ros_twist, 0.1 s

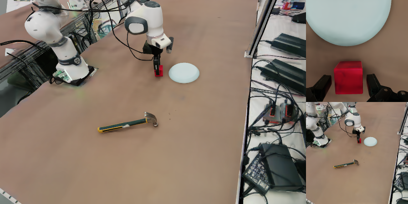R 493 177 35, 0 1 -100, 33 -95 -1, 63. Camera 851 -533 646, -34 57 -75, 91 41 -11

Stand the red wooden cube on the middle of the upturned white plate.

twist: {linear: {x: 0.000, y: 0.000, z: 0.000}, angular: {x: 0.00, y: 0.00, z: 0.00}}
gripper: {position: 0.063}
